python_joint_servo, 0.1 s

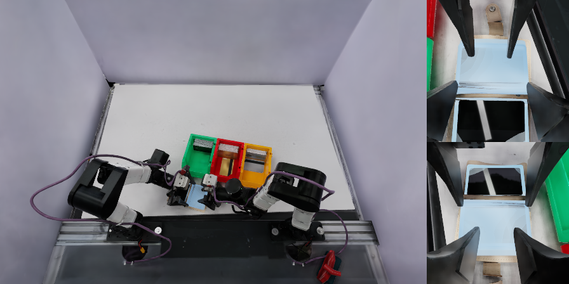R joints 65 104 21 61 -9 -4, 137 57 30, 24 90 -36, 97 -26 0, 43. L joints -20 87 25 -14 63 74, 147 107 26, -21 -87 -45, -97 23 1, 89. Camera -169 17 957, 52 -1 -86, 0 -100 1
right.servo_j([1.136, 1.812, 0.371, 1.057, -0.151, -0.065])
right.gripper.move(0.043)
left.servo_j([-0.357, 1.514, 0.432, -0.246, 1.095, 1.292])
left.gripper.move(0.089)

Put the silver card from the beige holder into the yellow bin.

right.servo_j([1.138, 1.723, 0.389, 0.924, -0.147, -0.064])
right.gripper.move(0.044)
left.servo_j([-0.348, 1.498, 0.447, -0.293, 1.104, 1.316])
left.gripper.move(0.090)
